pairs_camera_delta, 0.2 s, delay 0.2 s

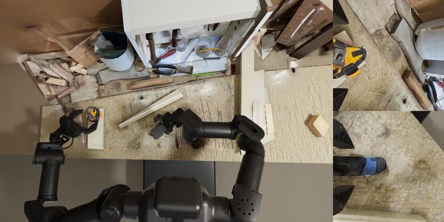R -32 86 1169, -26 24 93, -64 -77 2, 70. L -435 22 1184, 44 -51 73, 83 54 -12, 108. Camera 1201, -7 -11 -99

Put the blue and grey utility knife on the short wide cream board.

R: position x=-1 y=-4 z=-28 rotation rx=+0.1 ry=+0.0 rz=+0.1 grip=+1 | L: position x=-2 y=-2 z=-26 rotation rx=-0.1 ry=-0.1 rz=+0.1
